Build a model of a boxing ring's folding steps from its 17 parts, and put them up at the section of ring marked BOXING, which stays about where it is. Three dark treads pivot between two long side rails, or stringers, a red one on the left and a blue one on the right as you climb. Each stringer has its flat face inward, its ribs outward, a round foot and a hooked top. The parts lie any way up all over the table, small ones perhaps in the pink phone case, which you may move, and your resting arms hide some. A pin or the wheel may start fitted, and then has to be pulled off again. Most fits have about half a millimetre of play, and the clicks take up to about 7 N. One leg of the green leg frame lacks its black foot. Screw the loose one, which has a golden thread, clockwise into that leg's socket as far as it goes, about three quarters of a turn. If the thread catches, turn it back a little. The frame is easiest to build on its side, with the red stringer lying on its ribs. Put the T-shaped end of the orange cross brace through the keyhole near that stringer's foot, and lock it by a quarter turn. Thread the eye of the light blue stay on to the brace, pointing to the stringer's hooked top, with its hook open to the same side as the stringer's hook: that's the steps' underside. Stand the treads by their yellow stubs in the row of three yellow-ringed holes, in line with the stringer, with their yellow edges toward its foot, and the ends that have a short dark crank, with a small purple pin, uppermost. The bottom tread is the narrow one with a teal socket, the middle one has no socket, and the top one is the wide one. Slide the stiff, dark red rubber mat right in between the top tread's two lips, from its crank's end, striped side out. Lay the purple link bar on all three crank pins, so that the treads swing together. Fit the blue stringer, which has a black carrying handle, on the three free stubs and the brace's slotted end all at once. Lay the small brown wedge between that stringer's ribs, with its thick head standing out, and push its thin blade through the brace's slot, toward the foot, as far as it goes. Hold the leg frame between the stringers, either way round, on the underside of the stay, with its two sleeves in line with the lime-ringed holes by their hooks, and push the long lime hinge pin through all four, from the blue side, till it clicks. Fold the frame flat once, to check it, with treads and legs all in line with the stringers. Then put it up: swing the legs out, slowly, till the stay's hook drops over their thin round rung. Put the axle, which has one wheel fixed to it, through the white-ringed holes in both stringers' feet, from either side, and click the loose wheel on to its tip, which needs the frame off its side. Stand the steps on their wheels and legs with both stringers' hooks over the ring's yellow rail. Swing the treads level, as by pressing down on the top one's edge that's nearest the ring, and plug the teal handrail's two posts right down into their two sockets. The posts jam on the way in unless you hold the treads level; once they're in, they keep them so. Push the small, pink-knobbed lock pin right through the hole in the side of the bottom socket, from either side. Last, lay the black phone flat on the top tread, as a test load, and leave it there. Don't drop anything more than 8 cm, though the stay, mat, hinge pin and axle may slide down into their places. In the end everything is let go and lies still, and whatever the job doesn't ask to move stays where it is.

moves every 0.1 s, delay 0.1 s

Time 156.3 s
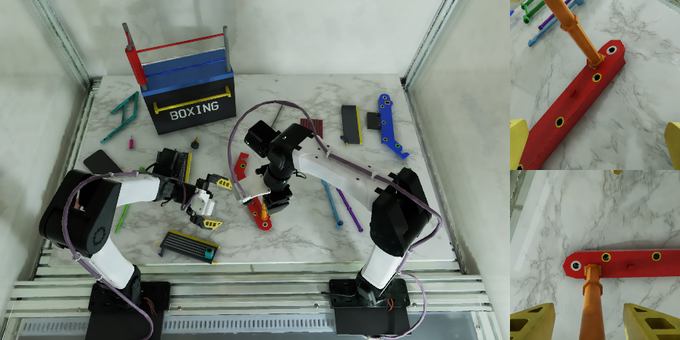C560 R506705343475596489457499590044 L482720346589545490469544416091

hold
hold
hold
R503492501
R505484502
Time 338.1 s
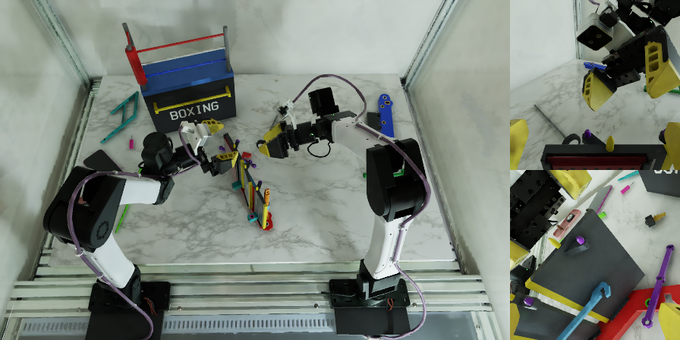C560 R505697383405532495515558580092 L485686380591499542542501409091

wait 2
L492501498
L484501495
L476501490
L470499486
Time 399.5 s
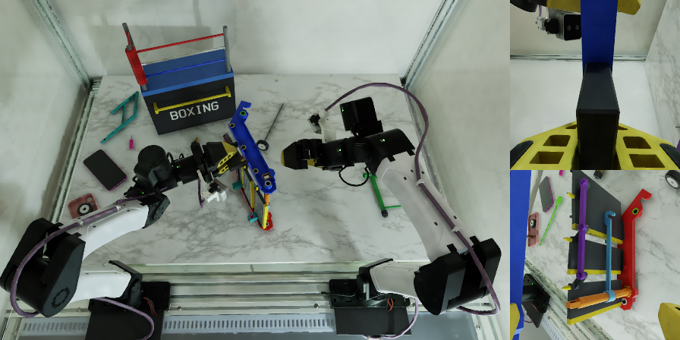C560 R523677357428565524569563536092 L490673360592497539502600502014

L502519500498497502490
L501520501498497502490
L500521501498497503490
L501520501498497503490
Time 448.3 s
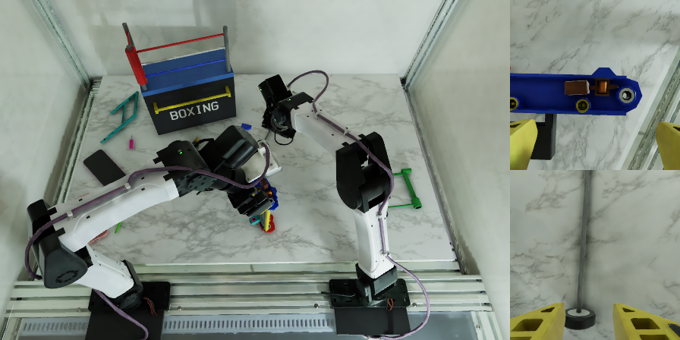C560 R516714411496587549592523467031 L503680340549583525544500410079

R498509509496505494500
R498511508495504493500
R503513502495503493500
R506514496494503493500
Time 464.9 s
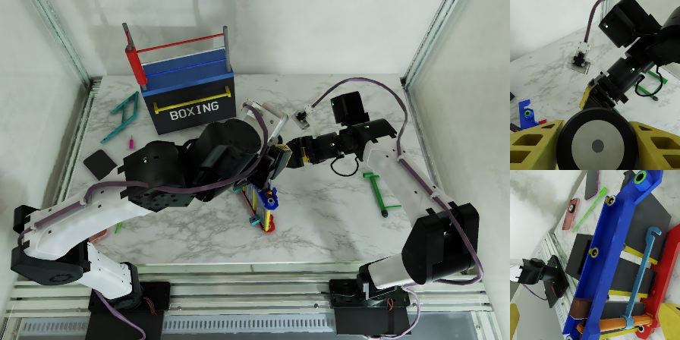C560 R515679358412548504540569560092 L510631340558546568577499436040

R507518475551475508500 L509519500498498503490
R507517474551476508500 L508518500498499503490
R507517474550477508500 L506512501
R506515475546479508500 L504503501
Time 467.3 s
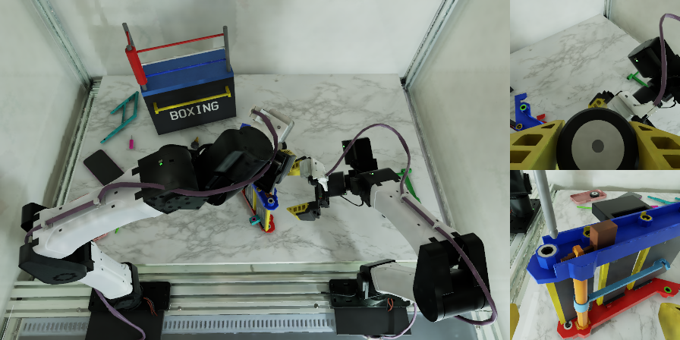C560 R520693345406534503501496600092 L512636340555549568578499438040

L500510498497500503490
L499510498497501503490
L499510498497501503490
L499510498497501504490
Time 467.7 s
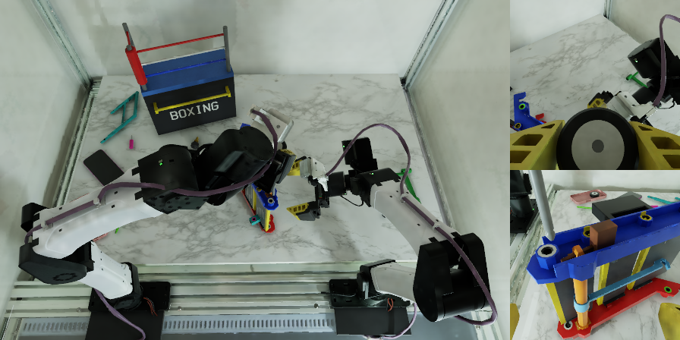C560 R520693345406534503501496600092 L512636340555549568579498438040

L500510498497501504490
L499510498497501504490
L500508498498501503490
L500505498
L500502498
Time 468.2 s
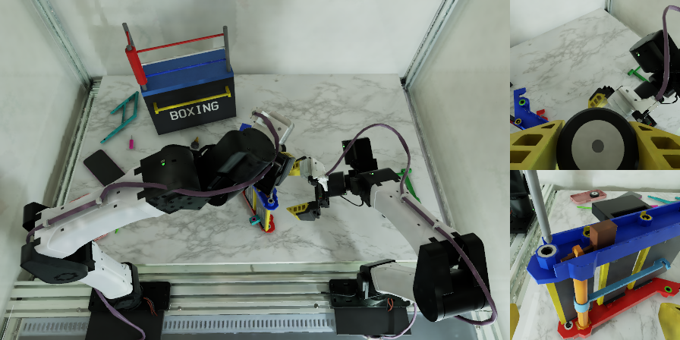C560 R520693345406534503501497600092 L512638340554551567579499438040

hold
hold
hold
hold
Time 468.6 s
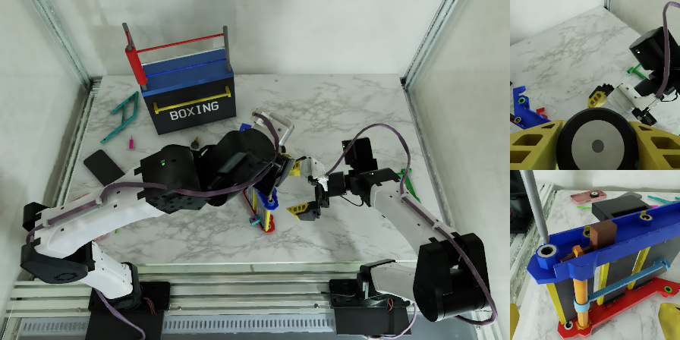C560 R520693345406534503502496600092 L512639340554552567578499438040

L502500500500500499490
L503500501500500498490
L502501501
L502503501
L502504501
L502503501
L502500501501500496490
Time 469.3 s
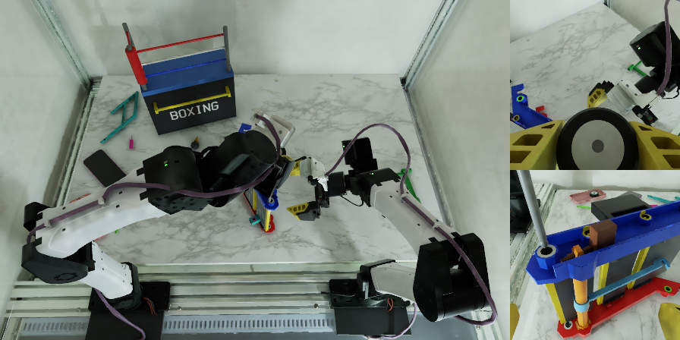C560 R520693345406535503502496600092 L512640339553553566578499438040

L502501501501500496490
L501503500501500497490
L501505500
L500505500
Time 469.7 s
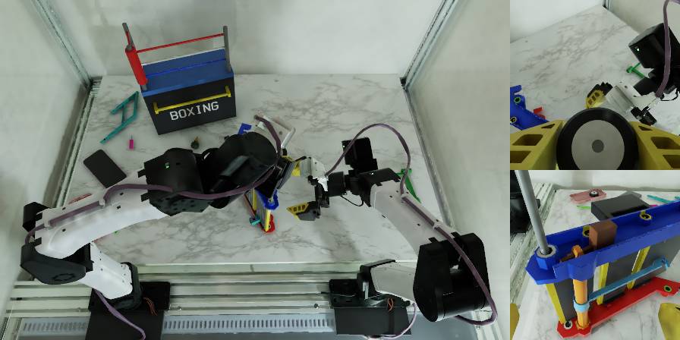C560 R520693345406535503502496600092 L513642340553552566578499438040

L499501501501500497490
L497498500501500497490
L496497500501500497490
L496496499501500497490
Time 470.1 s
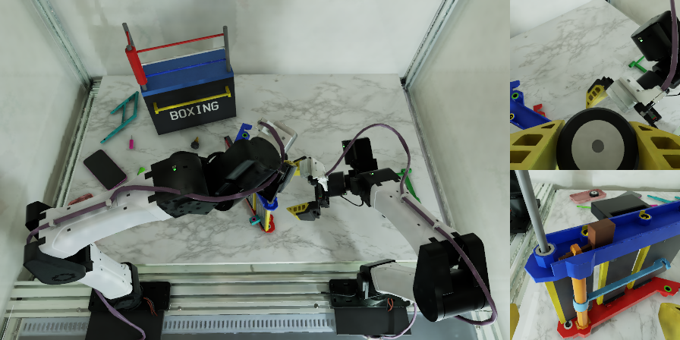C560 R520693345406535503502496600092 L513645340553554566578500438040

L496496499501500497490
L496496499501500497490
L496496500501500497490
L496495500
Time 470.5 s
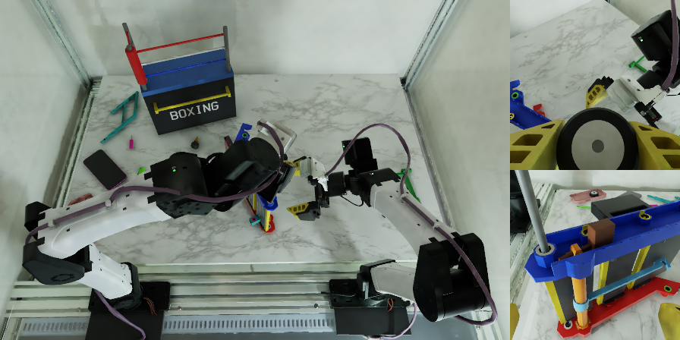C560 R520693345406535503502496600092 L513645340553554566578500438040

L496495500
L497495499
L498495500
L500495500
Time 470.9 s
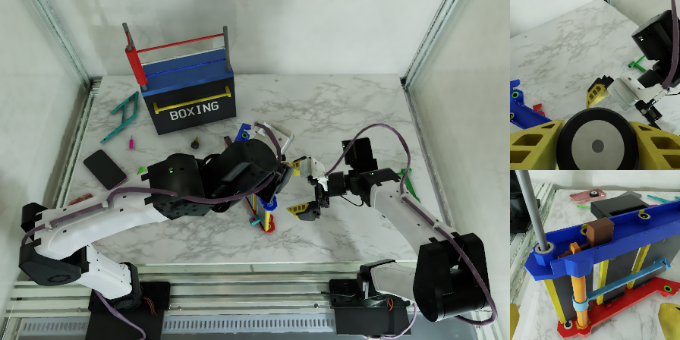C560 R520693345406535503502496600092 L512645339553553566578499438040

L500495501
L500495500
L500496500
L501496500
L501496500
hold
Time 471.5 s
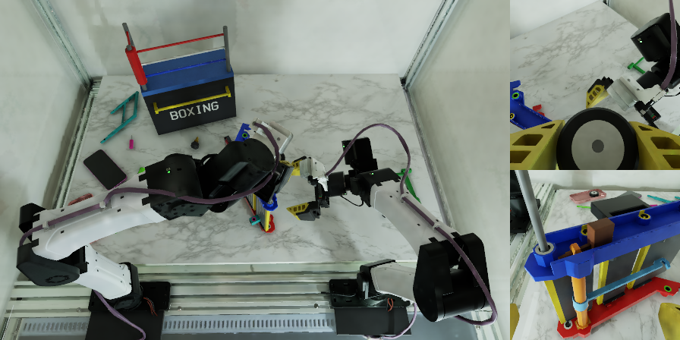C560 R520693345406535503502496600092 L512645339554552566578499437040

hold
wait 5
L501501501500500501534
L501501501500500501534
L501501501500500501529
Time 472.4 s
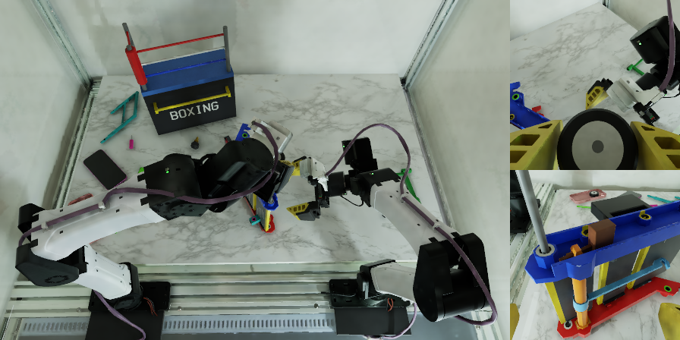C560 R520693345406535503502496600092 L512644339554552566578498437057

hold
hold
hold
hold
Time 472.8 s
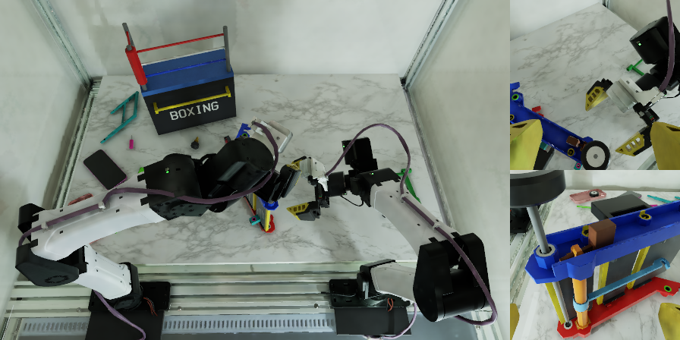C560 R520693345406535503502496600092 L512644339554551566578498437072

hold
hold
hold
hold
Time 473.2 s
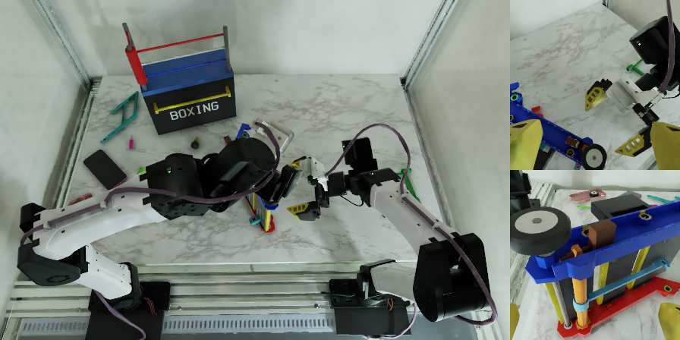C560 R520693345406535503502496600092 L513644339554552566578498437072

hold
hold
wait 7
L493497495500499500500
L488492491
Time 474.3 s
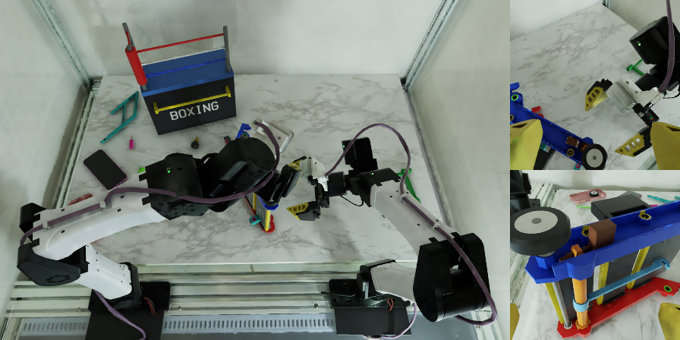C560 R520693345406535503502496600092 L512644339554552566578498437072

R517508520496510494460 L479499516500491496475
R535516540493521488460 L470505542501484493475
R552522553489529483460 L458513561502479490487
R559524555487532481480 L454516568503477487500
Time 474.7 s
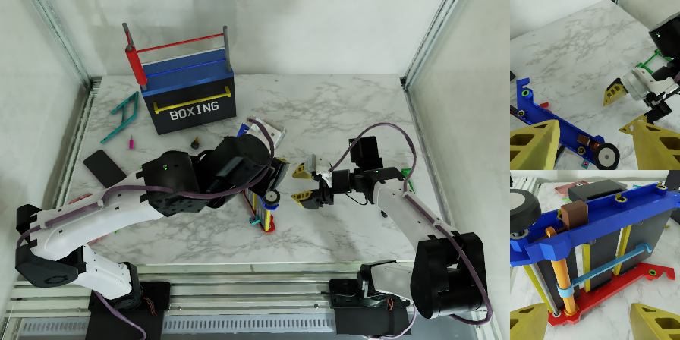C560 R526696351409540514514498599049 L507647345548553570583499444048

R565524547484532480490 L455514561505481485500
R569526540482532480500 L456511555507483484500
R574527532480533481500 L456514551508486485500
R577527525480532482500 L457517548509488487500
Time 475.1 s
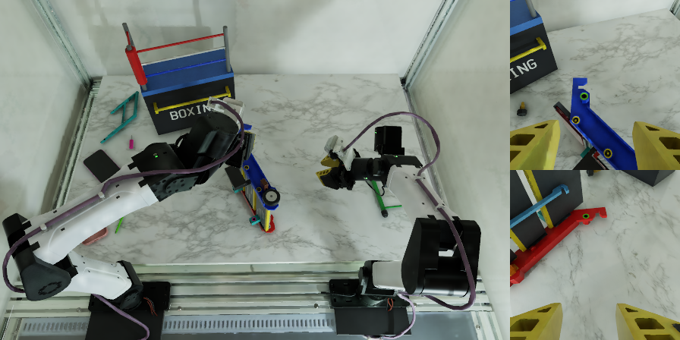C560 R546702367427558537546502589034 L489658367531551580594495466048

R581526516479532483500 L460524546509490489500
R583525510478532484500 L462530543510492491500
R583523500477531485500 L466536540510495493500
R583522493477531485500 L470539537510497495500
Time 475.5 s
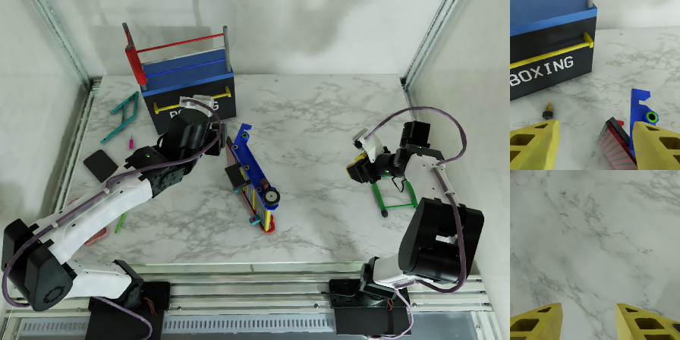C560 R571709374453575547574505567034 L471672381519548585598493482048

R582521483476530486500 L475544534509499497500
R581520477475530487500 L479552532507501499500
R565516475478524490500 L485548523506502500500
R549512476481519493500 L490536516506503499500
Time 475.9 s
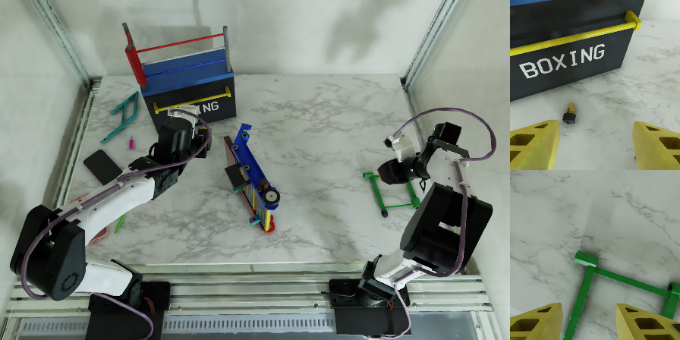C560 R594714372476586544590503544034 L461689390514548587599494488048

R535509477484514495500 L494524511508504499500
R531508479485513496500 L493522510508503499500
R531507480486512497500 L491526507506503499500
R530506480487512497500 L491529503504503500500
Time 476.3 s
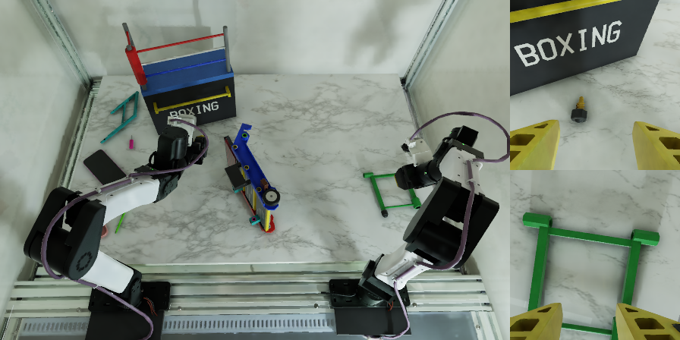C560 R607717366489593536596501528034 L457703394513548586599497487048

R529506480487512497500 L492527501503503500500
R528506480487512498500 L493526500503503500500
R520505485489509499500 L493525499503503500500
R512503489492506500500 L493525498503503500500
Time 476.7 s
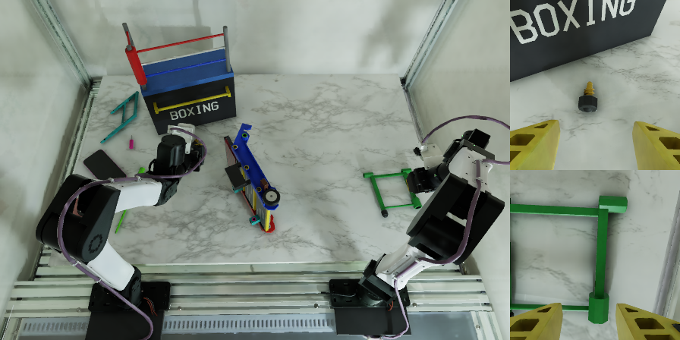C560 R617718362497596529599498516034 L453715395513551585599499485048

R504502491493503501500 L493524497503503500500
R502501493494502501500 L493522497503503500500
R502501493494502501500 L495513497504502499500
R502501494495502501500 L498504498504502499500
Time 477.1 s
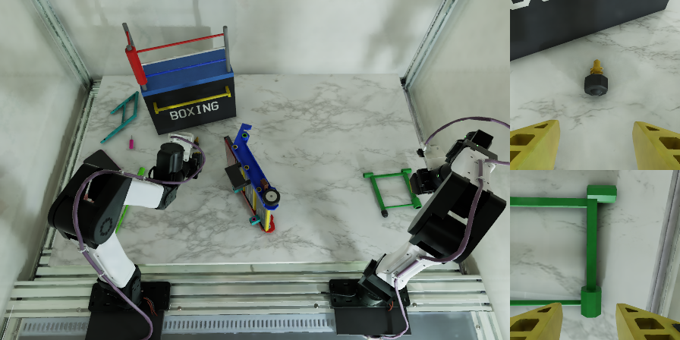C560 R618718361498596526599498514034 L451725394513553584599501484048

R502501495495502501500 L500497498505501498500
R501502495496502501500 L500496498504501498500
R501501497 L499498497503501498500
R500501498 L499500496502501499500
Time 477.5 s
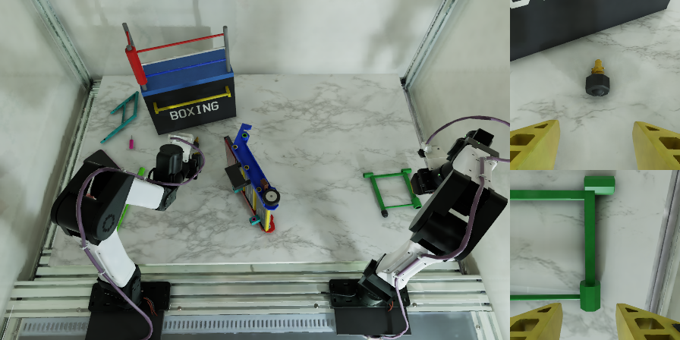C560 R619719360498597523599499513034 L451725394514552585599501483048

L499500497
hold
L499498500
hold
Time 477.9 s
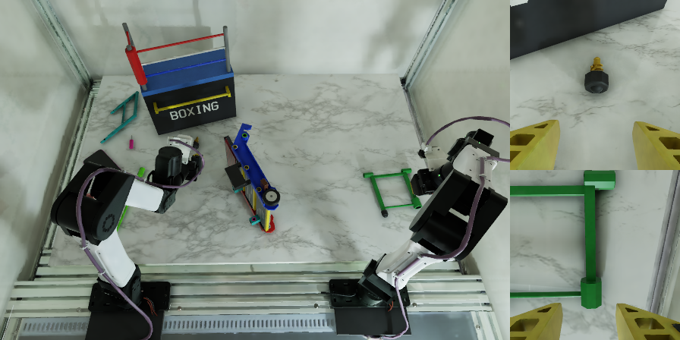C560 R619719359498598521599499512034 L451725394515550585598501483048

hold
hold
hold
L503507513
L505515525
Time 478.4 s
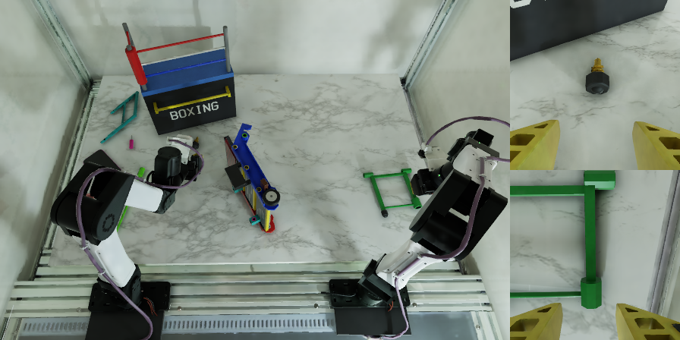C560 R619719359498598521599499512034 L450725394515550585598501483048

L506515528
R500506502 L507507532
R500512504 L508500534505500498500
R500516504 L508500535505500498500
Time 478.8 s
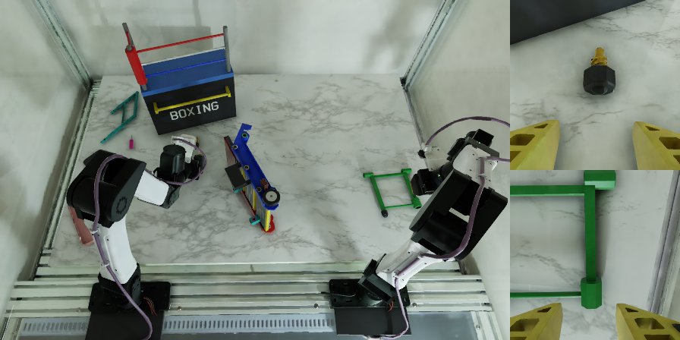C560 R619719359498598521599500512034 L451733399514553584598501483048

R499519505 L507503532504500499500
R498519504 L505500522503500499500
R498518503 L504498514
R498517503 L503499508
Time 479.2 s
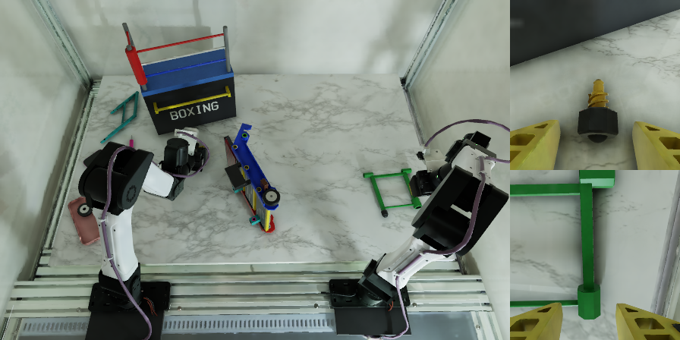C560 R619723360497598521599500511034 L453734406514550585599501483048

R498516504 L503499507
R497517504 L502499507
R497517503 L502498507
R496517503 L502499505
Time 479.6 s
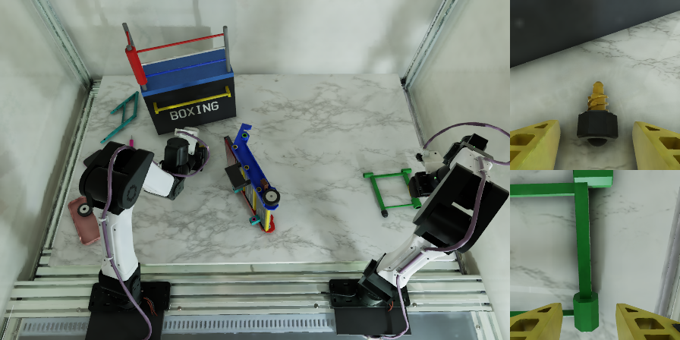C560 R620726360498598521599500510034 L453734407515550585599501483048

R496516503 L501499503
R495516504
R495516504
R495516503
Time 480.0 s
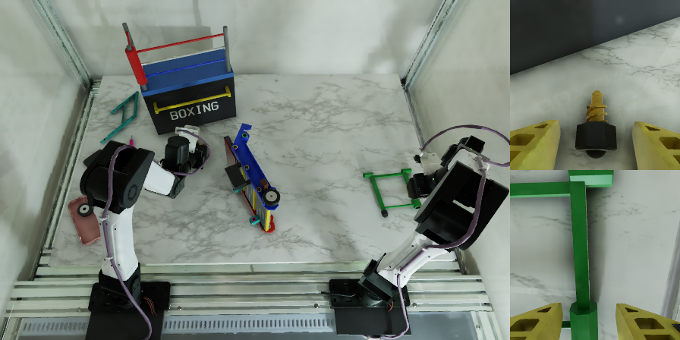C560 R620728361498598521599500510034 L453733408515549586599500483048

R495515503
R495515502
R495515503
R495516502
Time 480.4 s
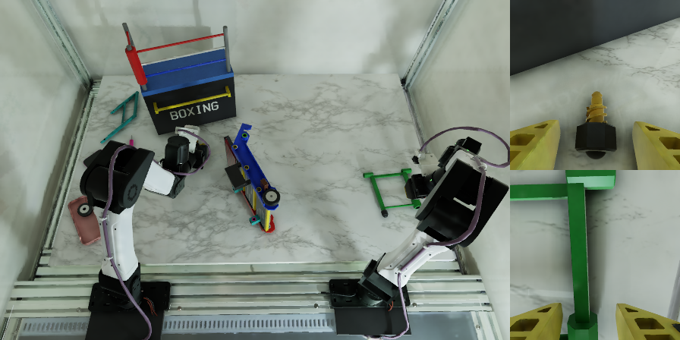C560 R620731362498598521599500510034 L453733408515549586599500483048

R495516502
R495513502
R495510501
R495508501
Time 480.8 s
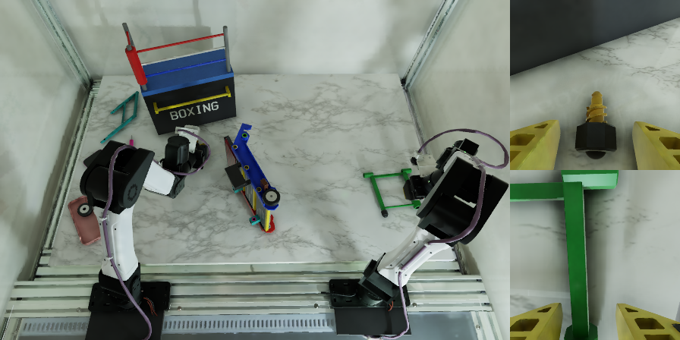C560 R620734362498598521599500510034 L453733408515549586599500483048

R494507500
R494507499
R494507499
R496506499
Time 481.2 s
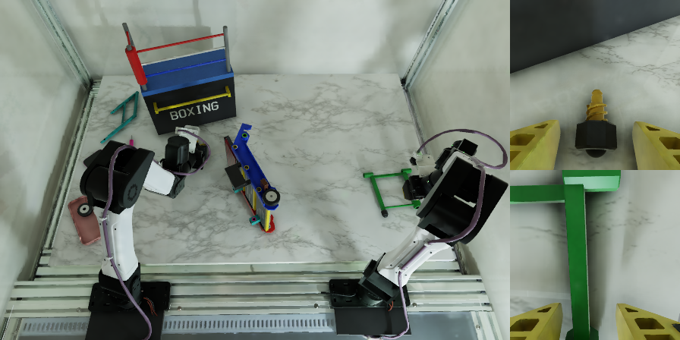C560 R619735362498598521599500511034 L453734408515549586599501483048

R499503501
hold
hold
hold
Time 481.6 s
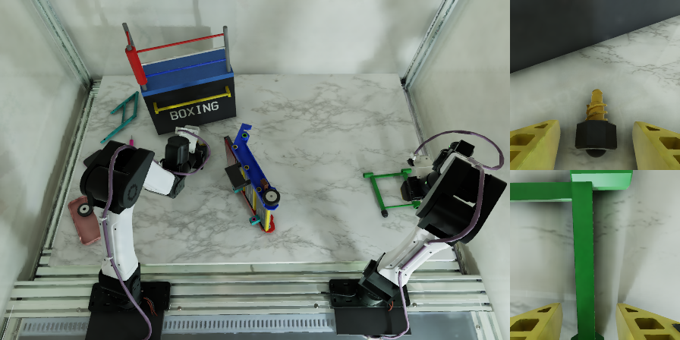C560 R619736363498598522599499511034 L453734408515550586599501483048

hold
hold
R499500499500500501466 L500500500500500500460
R499500499500500501466 L500500500500500500460
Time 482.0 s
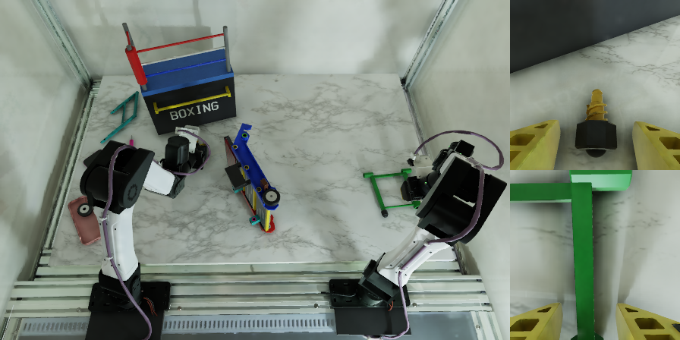C560 R619736363498598522599499511024 L453734408515550586599501483037

R499500499500500501487 L500500500500500500473
R499500499500500501491 L500500500500500500478
R499500499500500501491 L500500500500500500478
R499500499500500501491 L500500500500500500478
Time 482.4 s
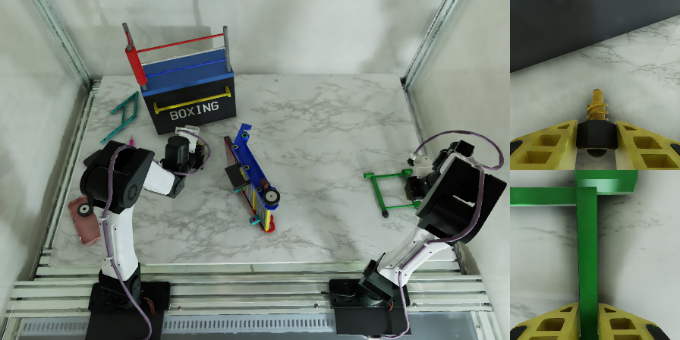C560 R619736363498598522599499511010 L453734408515550586599501483023

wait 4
R499488500 L500488500
R499477500 L500477500
R494458500499501501491 L501457499
R491439501499502502491 L501438499
R469434501494511505491 L506417498503498495490
R445440498488518509491 L509409495503497492490
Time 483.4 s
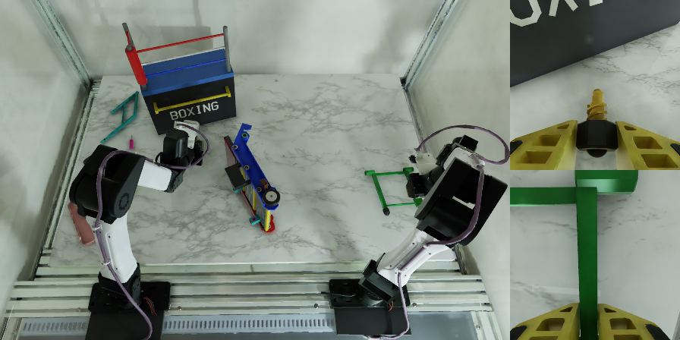C560 R618731362496598519599502510010 L453728408514552584598501483023

R424453491481525514491 L510415486499496488490
R419461483476530516491 L512423479495496486490
R422460480475534515491 L513431472490496482490
R423458481475535515491 L513433467488496479490
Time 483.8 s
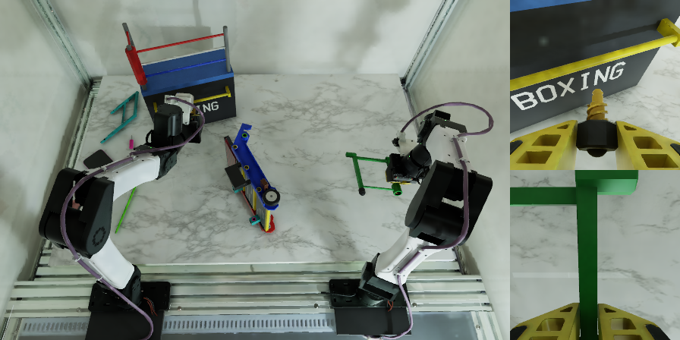C560 R595716364486599505599514492010 L456695408518546587598490485023

R421458482475536516491 L516435461484497474490
R420460482474536517491 L520437455481499471490
R418462482473536518491 L525445452478500468490
R418463483472535519491 L527454449475501468490
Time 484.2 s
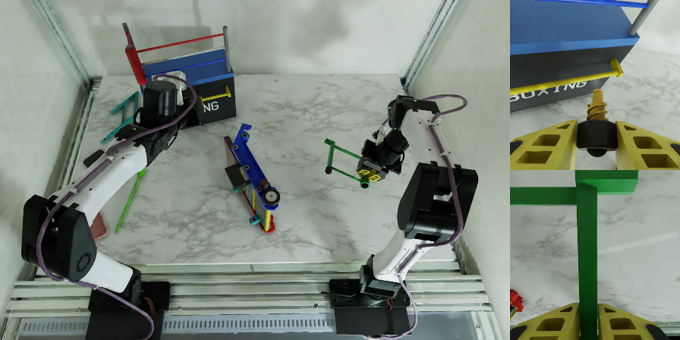C560 R571706362472596491589522461010 L461672401527549583593465490023

R418461484471535519491 L529466447471502468490
R418459486471535519491 L530472447469502469490
R418458487471534518491 L532477447467502471490
R418458488471534518491 L534481448466502472490
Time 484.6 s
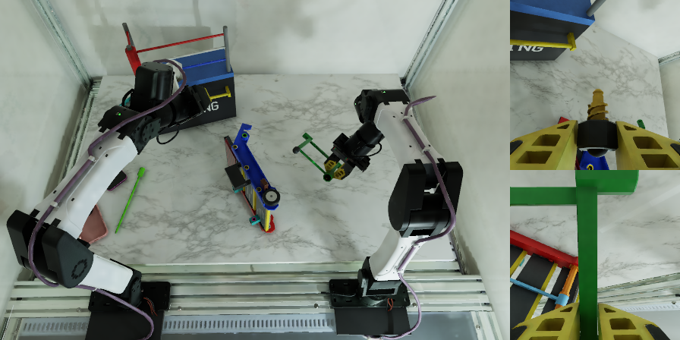C560 R546698360453586481570523432010 L470659390544556570578438501023

R426460491473531517491 L537488451464503475490
R433462495476529516491 L539498454462503477490
R456469502486522512491 L542506454459504481490
R474475505494514509491 L543507453459504483490
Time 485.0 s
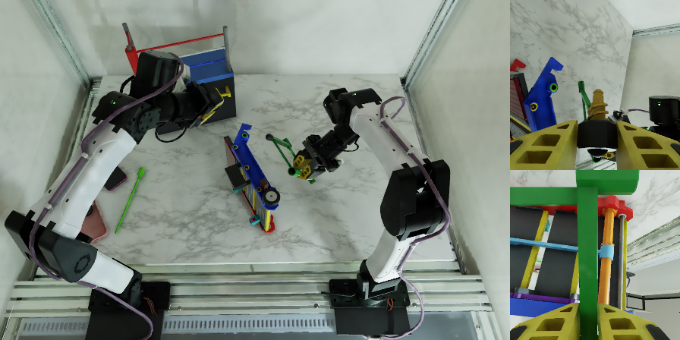C560 R524691356437574474546509412010 L481653379560561552561423520023

R489479505499509506491 L545508453459504485490
R494481503501505505491 L545510452458504488490
R496482502503503505491 L548516450458504492490
R496482501503501505491 L550520449458505495490
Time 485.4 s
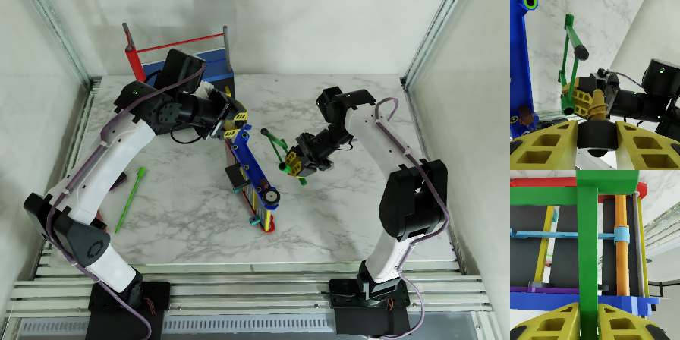C560 R520690357433570476538504408010 L496656369571566525552428546023

R497484501504501504491 L547524448461505498490
R498487501504500503491 L542524450464505501490
R499491501503500502491 L525514464474503501490
R499495502 L511504477484501501490
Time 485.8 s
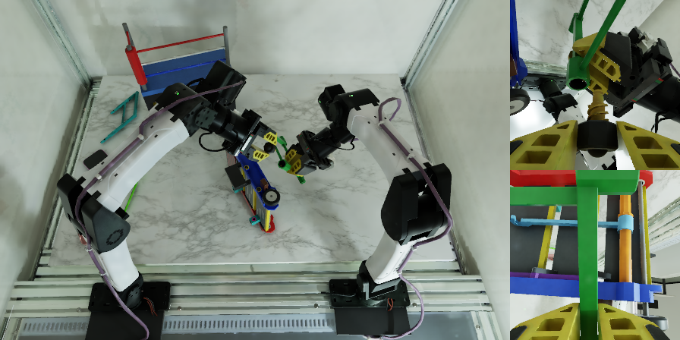C560 R519686356431569478537507407010 L511665356572569497554446565023

L501497485491500500490
L498495489494499500490
L498496490495500500490
L498497490496500500490
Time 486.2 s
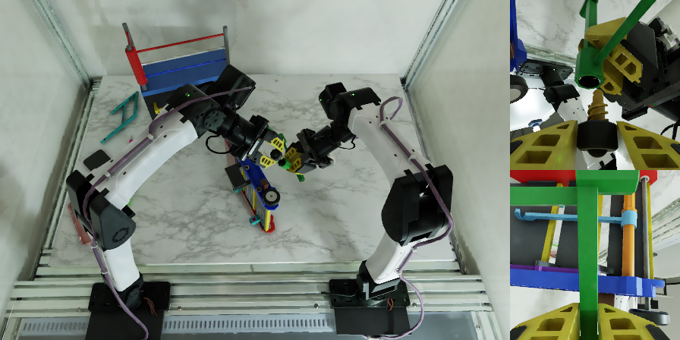C560 R519685357430568479537509407010 L514666353572569492554451569023

L498497491497501500490
L498496494
L498496495
L499496497
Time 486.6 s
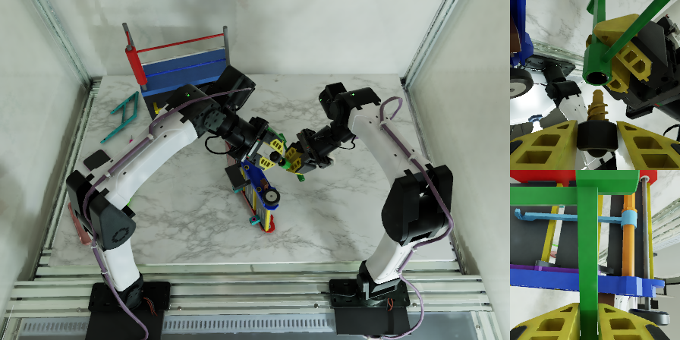C560 R519685357430568479537509407010 L513666352572569489554454570023

L499496498
L500496499
L500497499
L500496499
L500497499
L500497499
L500497499
hold
